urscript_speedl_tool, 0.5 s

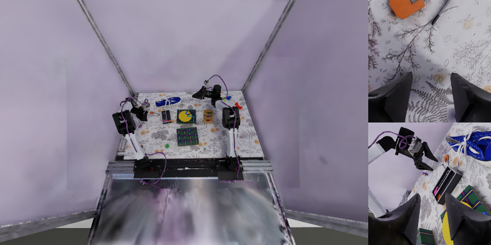R 68 773 715, -96 -1 28, 15 83 53, 34. L -378 934 596, 48 85 23, 64 -16 -75, 49. Camera 958, -2 86 50, 100 2 0

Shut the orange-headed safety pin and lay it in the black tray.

speedl(in_tool([0.000, 0.000, 0.000, 0.00, 0.00, 0.00]), a=5) # right
rq_move(152) # right
speedl(in_tool([0.028, -0.002, 0.003, 0.29, -0.03, -0.63]), a=5) # left
rq_move(104) # left
